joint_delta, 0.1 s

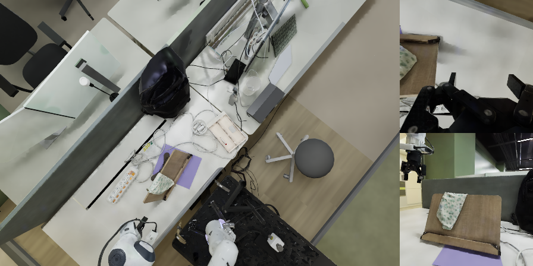R joints 12 -12 6 -137 15 126 -3, 435 181 318, -4 17 -98, -20 96 17, 88. Camera 484 -412 1295, 4 -5 -100, -77 -64 0

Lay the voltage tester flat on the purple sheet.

R493492495488493502500460
